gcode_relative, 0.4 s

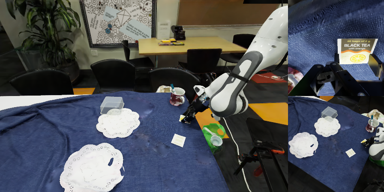R 485 -301 12, 48 -3 -88, 6 100 0, 55. Camera 507 347 588, 27 -78 -57, -95 -32 -1

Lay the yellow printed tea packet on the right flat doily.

G91 G1 X21.3 Y8.8 Z42.9 A-0.2 B0.0 C-1.0 S14.9
